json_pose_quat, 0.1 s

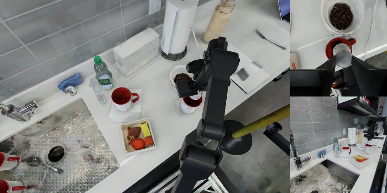R 298 -338 181, 11 -14 -98, -32 -94 9, 29. Camera 149 0 750, 37 -23 -90, -52 -85 0
{"arm": {"position": [0.298, -0.338, 0.181], "rotation": [0.059, 0.983, -0.160, 0.067], "gripper": 0.029}}

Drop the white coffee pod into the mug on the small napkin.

{"arm": {"position": [0.298, -0.339, 0.174], "rotation": [0.052, 0.984, -0.160, 0.059], "gripper": 0.026}}
